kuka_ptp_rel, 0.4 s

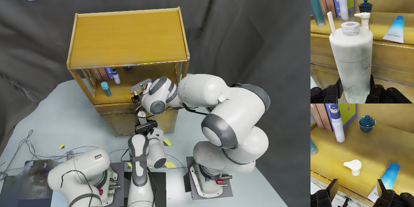R joints -16 -1 51 -141 -110 170 116, 437 45 108, 66 24 -71, 40 -91 6, 72. L joints 21 -70 -120 -161 -17 168 -102, 313 47 -20, 87 23 -44, 26 -97 0, 47. Camera -138 -15 1081, 46 -2 -89, -8 -100 -2

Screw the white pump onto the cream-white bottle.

R: PTP_REL {A1 0.37, A2 2.82, A3 0.21, A4 1.72, A5 -2.94, A6 -0.66, A7 3.32}
R: GRIP(71.9)
L: PTP_REL {A1 0.01, A2 0.00, A3 0.00, A4 0.00, A5 -0.07, A6 0.00, A7 0.07}
L: GRIP(6.7)
